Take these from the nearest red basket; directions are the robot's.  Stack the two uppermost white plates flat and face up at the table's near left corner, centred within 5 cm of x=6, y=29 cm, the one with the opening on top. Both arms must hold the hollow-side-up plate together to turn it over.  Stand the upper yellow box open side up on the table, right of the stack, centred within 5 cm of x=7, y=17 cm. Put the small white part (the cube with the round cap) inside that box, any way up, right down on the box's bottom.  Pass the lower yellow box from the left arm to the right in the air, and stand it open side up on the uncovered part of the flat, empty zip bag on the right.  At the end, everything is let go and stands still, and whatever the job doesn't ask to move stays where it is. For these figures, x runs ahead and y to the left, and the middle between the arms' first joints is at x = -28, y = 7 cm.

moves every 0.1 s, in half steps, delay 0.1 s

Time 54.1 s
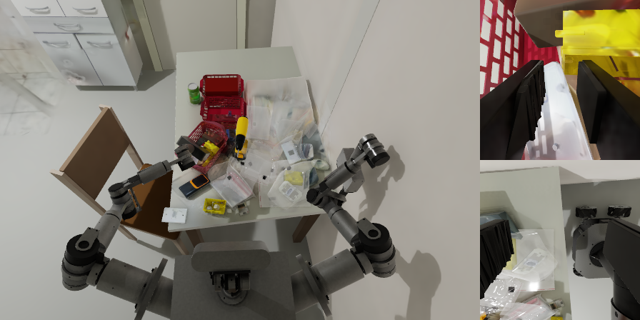C559 R602757375499600495504495400072e572740357 L452798451515580558581523447026e390733356

L502518506e516508497
hold
hold
hold
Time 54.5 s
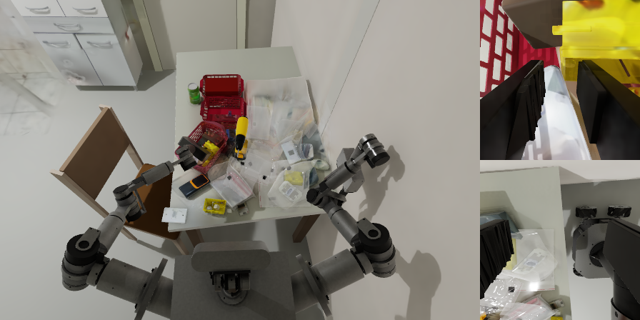C559 R602757375499600495504495400072e572740357 L452801453515580558581523447026e393734355

hold
L500500500500500500475
L500500500500500500475
hold
hold
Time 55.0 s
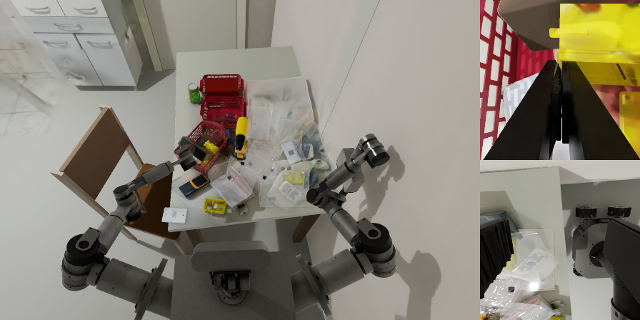C559 R602757375499600495504495400072e572740357 L452801453515580558581523447001e393734355

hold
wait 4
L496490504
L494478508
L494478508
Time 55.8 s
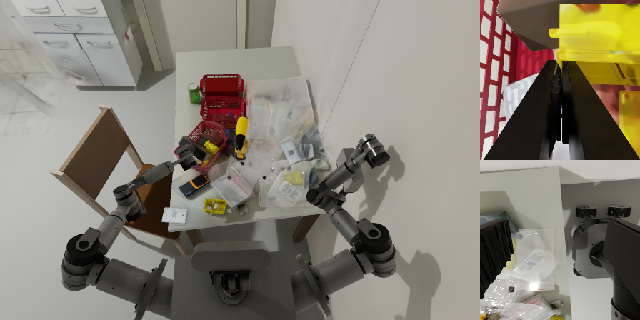C559 R602757375499600495504495400072e572740357 L452800453516580557581523446001e393734355

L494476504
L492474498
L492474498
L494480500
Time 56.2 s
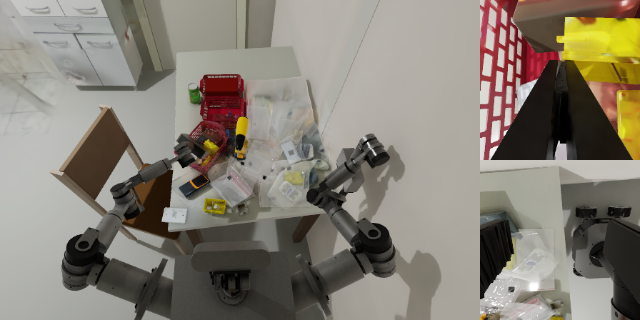C559 R602757375499600495504495400072e572740357 L451794453515580557581523446000e391732356

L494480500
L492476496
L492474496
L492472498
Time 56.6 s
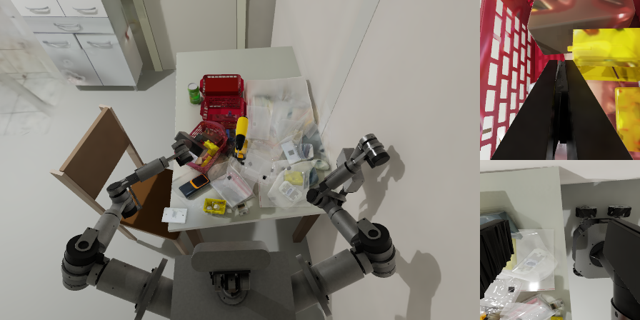C559 R602757375499600495504495400072e572740357 L449790452515580558581523446000e388731357

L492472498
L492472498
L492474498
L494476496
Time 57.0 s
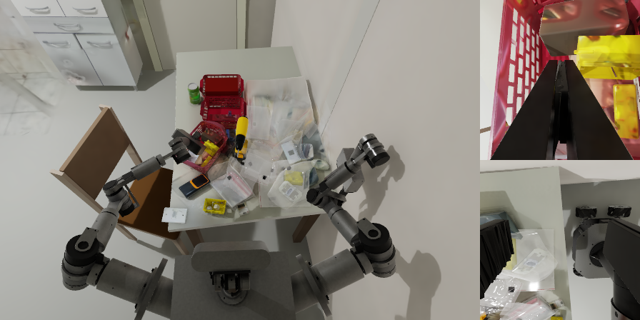C559 R602757375499600495504495400072e572740357 L448784451515580558581523446000e385729358

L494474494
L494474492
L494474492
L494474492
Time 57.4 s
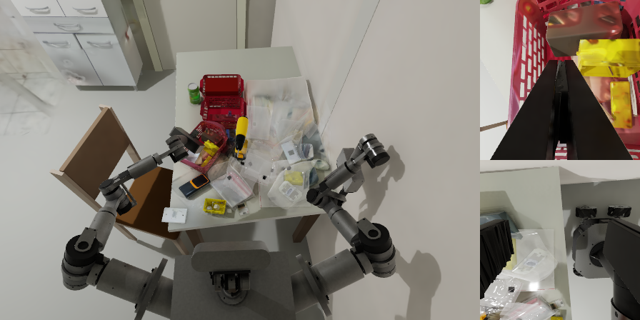C559 R602757375499600495504495400072e572740357 L447779450515580557581523446000e383728358

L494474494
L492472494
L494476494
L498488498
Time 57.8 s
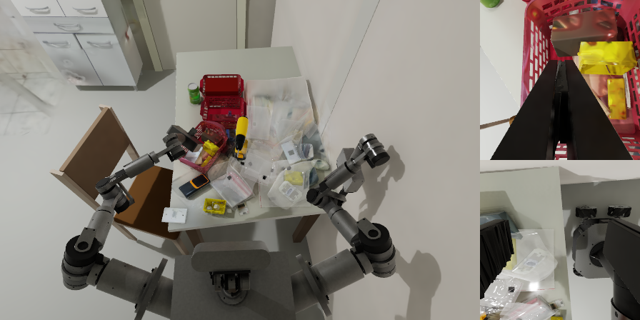C559 R602757375499600495504495400072e572740357 L445774448515580557581523446000e381726358

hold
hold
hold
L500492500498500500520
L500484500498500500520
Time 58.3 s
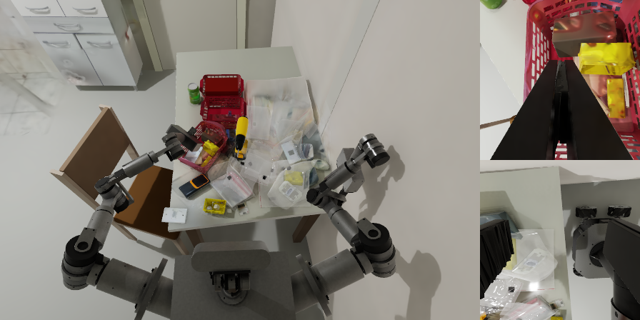C559 R602757375499600495504495400072e572740357 L445772448516580557581523446008e380726358

L500488502502500500505
hold
hold
hold
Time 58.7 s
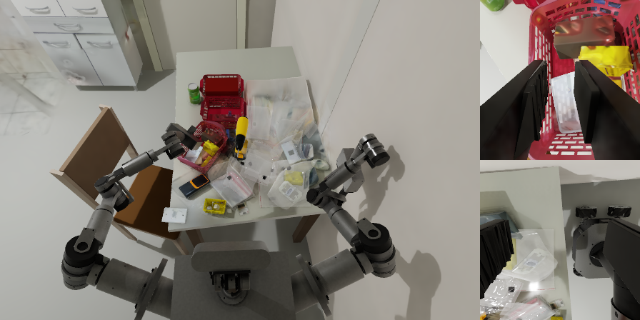C559 R602757375499600495504495400072e572740357 L445770448516580558581523446021e381725359

hold
L506516498496500500500e506498502
L520556497490502502500e524494505
L528590497486502505500e540492508
L524598501486500505500e550490508
L512580509492498506500e544490506
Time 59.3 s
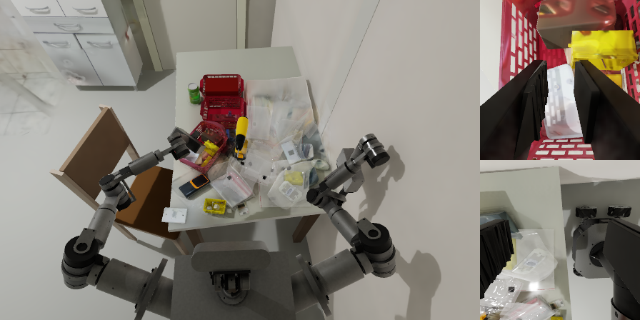C559 R602757375499600495504495400072e572740357 L449787448514586550581519444021e386723360

L504548508496498504500e530494503
L502516502e512498501
hold
hold
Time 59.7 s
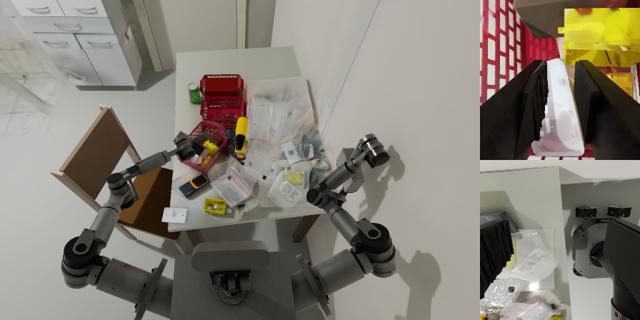C559 R602757375499600495504495400072e572740357 L450793449512587548581519445021e391722361

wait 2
L506518506500500498500e508500500
L513544523504504494500e520502499
L511544527506504494500e520502499
L503520512e512500501
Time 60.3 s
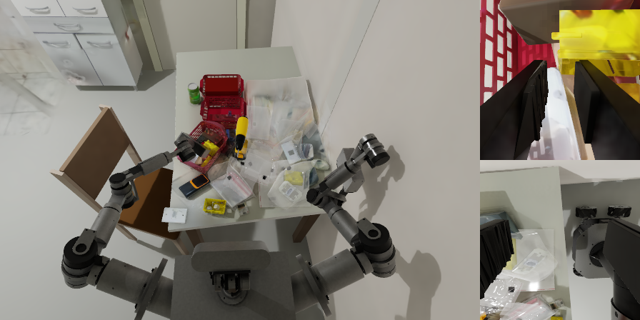C559 R602757375499600495504495400072e572740357 L452799453516585550581518444021e393723361

L500504502
hold
hold
hold
L500500500500500500480
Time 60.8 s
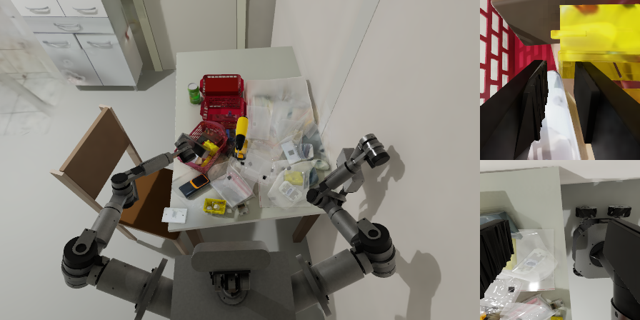C559 R602757375499600495504495400072e572740357 L452800453516585550581518444021e394723361

L500500500500500500480
hold
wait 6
L494492504
L490484506
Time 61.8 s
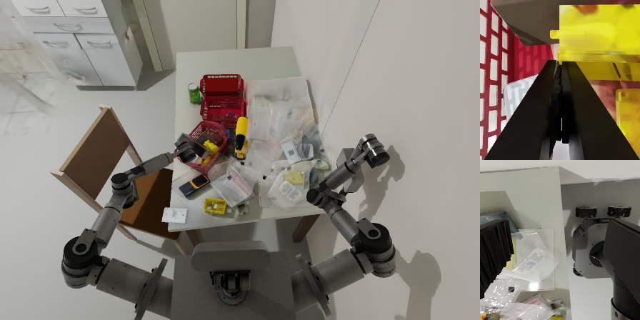C559 R602757375499600495504495400072e572740357 L452800453517585550580518443001e394722361

L494478504
L500472500
L502478500
L500492502
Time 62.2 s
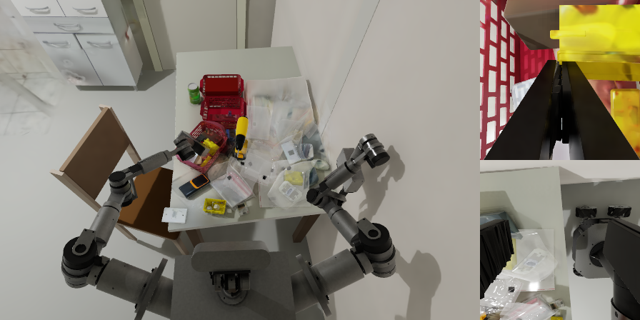C559 R602757375499600495504495400072e572740357 L452795453517585550580518443001e392721362

hold
hold
hold
L496486498e490494502
L486452489498500500500e470482505
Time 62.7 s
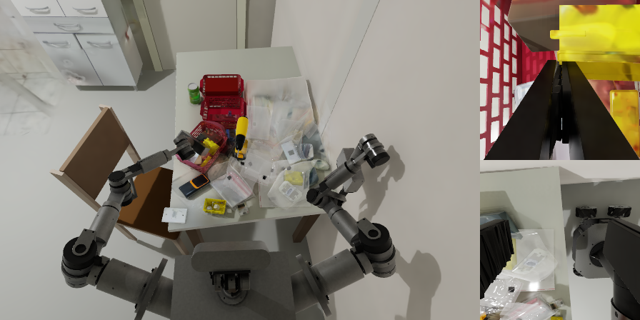C559 R602757375499600495504495400072e572740357 L451794453516585550580518443001e390719362

L477412483e450470506
L469388481e440466503
L467390481e444468502
L476424489e462478498
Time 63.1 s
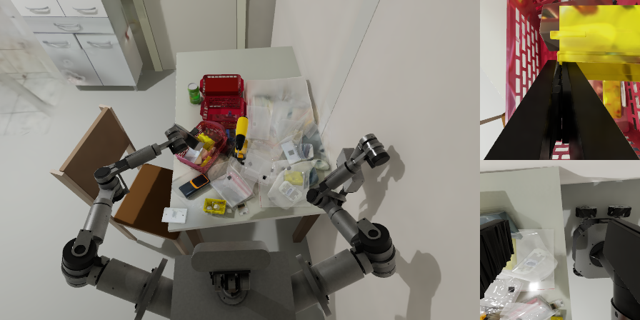C559 R602757375499600495504495400072e572740357 L445773448516586549580518443001e382714363

L490470498e484492499
L498494500
hold
hold
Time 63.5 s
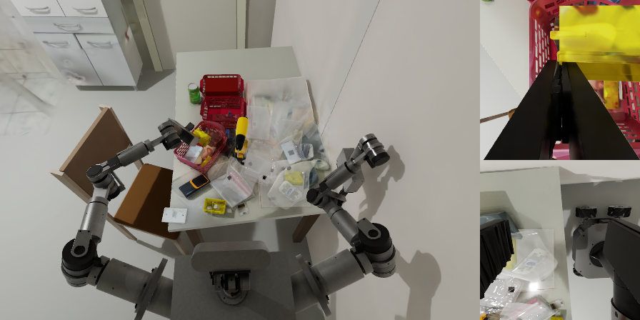C559 R602757375499600495504495400072e572740357 L443769448516585550580518443001e380711363

hold
L511504488494496500500e510498502
L532510457478488499500e542488510
L559506423462480500500e573474515
L573496397456480504500e589464514
L569486399462484506500e582466508
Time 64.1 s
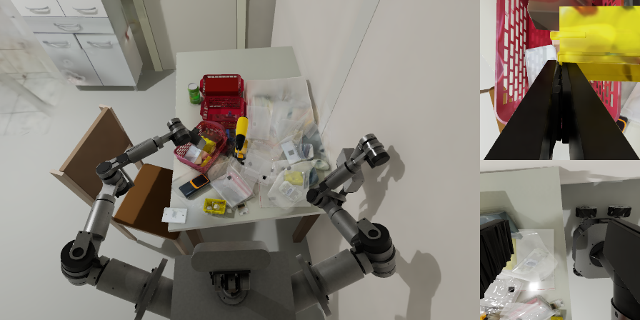C559 R602757375499600495504495400072e572740357 L453770432510596527587505452001e390708365

L545486432476490505500e554476502
L519492475492496500500e518490501
L504498496
hold
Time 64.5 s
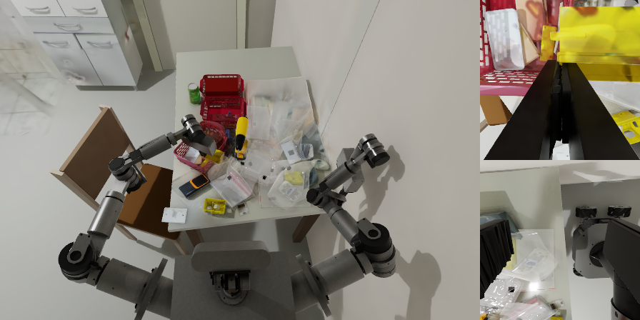C559 R602757375499600495504495400072e572740357 L460769423508598517589501455001e400704366

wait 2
L516510465488496505500e526498499
L549528382463484516500e582494492
L572526323449480524500e617490479
L554508358461486520500e593492478
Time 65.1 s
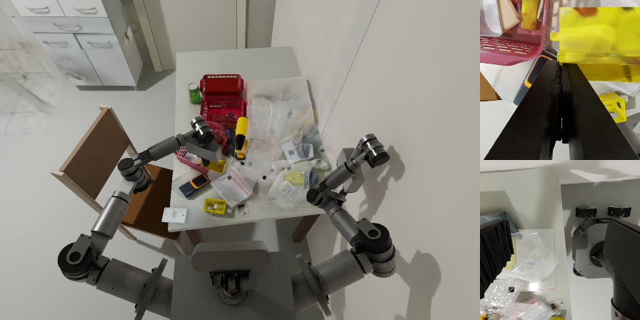C559 R602757375499600495504495400072e572740357 L467773400496600493594501465001e410703364

L523500443486496509500e540496490
L504500492
hold
hold
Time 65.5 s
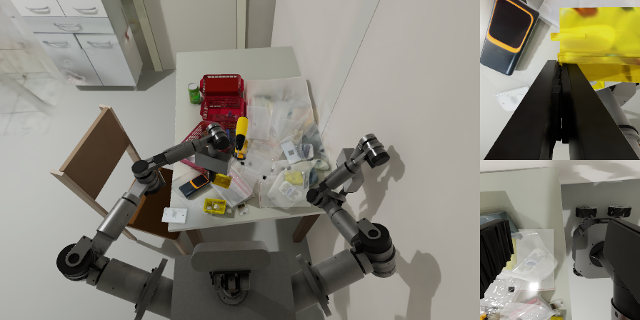C559 R602757375499600495504495400072e572740356 L470773392492599486594503466001e419702362

hold
R504500504502496498500e500502500
R511498513505486488500e500506496
R521494527509474476500e500512492
R524488543511462468500e501518488
R521482559514450461500e501522484
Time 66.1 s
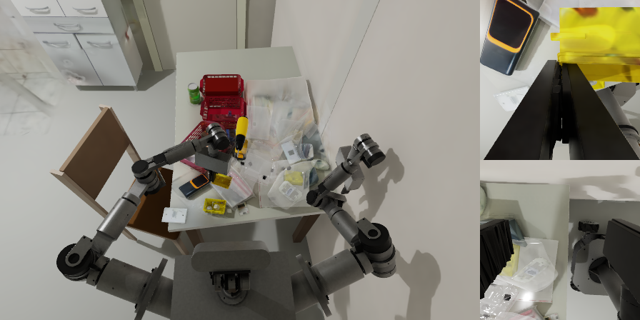C559 R605755379513599502518500402072e573742355 L470773392492599486594503466001e419702362

R513472575518438453500e501528478
R494462590518430447500e503532474
R464456600519422443500e505534472
R427456603517414443500e507536470
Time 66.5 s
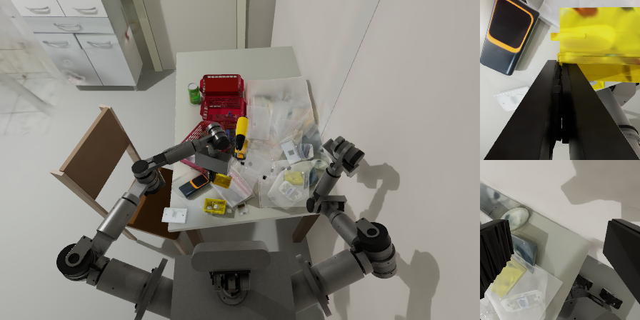C559 R605747401543583535569494428072e573749350 L470773392492599486594503466001e419702362

R388462597515410443500e509536468
R346474583515408443500e512536464
R311492558514406447500e514536463
R285514526512404450500e516536463
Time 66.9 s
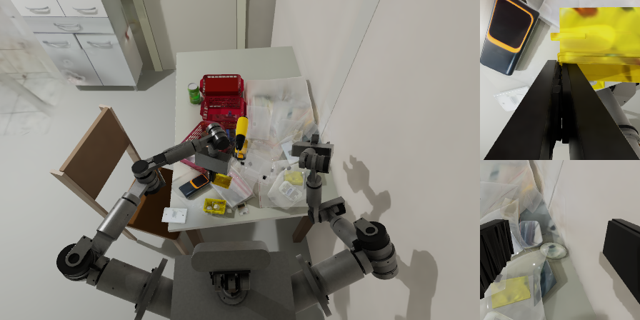C559 R572740420534557575592463486072e575756342 L470773392492599486594503466001e419702362

R272536490508406454500e516532465
R274560454504410460500e516528465
R287572422503416468500e517526467
R310582397501422474500e517524469
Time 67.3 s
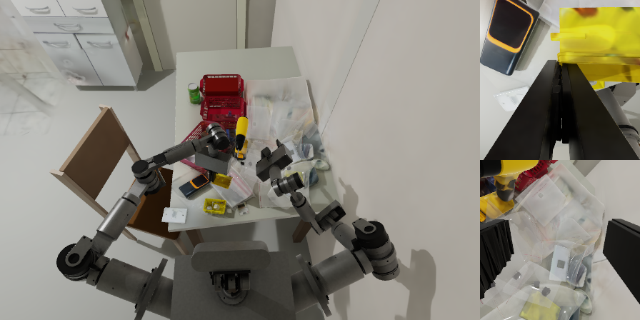C559 R523750412491548587565437541072e579763335 L470773392492599486594503466001e419702362

R339584387499430478500e515520473
R373578386497442484500e511516478
R405566396497454488500e509512482
R436548419496468492500e505508486
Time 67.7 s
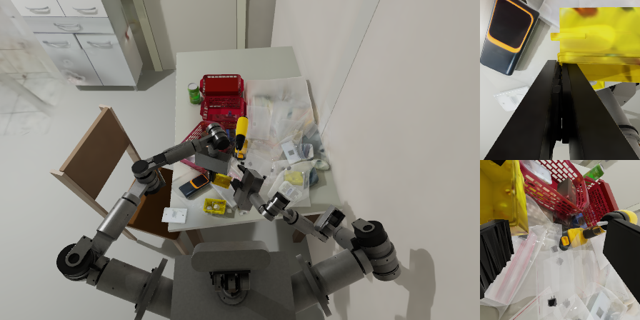C559 R493767388459552575531431565072e582767330 L470773392492599486594503466001e419702362

R466528454498482496500e502504492
R489510483500494498500e502502498
R500502496
hold
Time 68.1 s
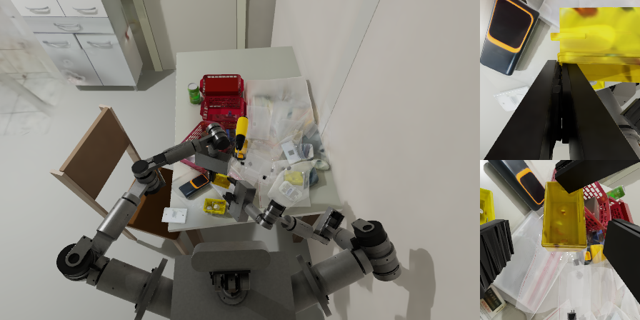C559 R488770382454554571524431568072e582767329 L470773392492599486594503466001e419702362

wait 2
R491510516e498498504
R476530547504502498500e493492514
R471544571506504496500e493490520
R481536557e493492516
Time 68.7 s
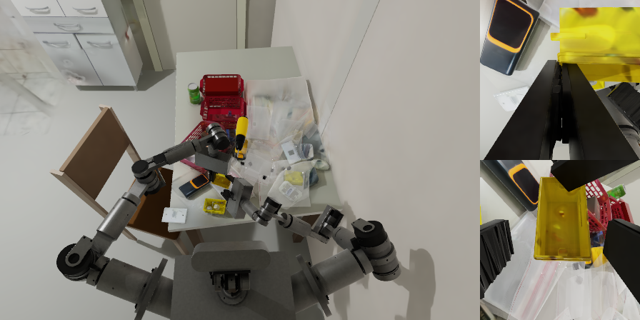C559 R484776391456553573524429566072e582767330 L470773392492599486594503466001e419702362

R495514524e500496506
R500502504
hold
hold
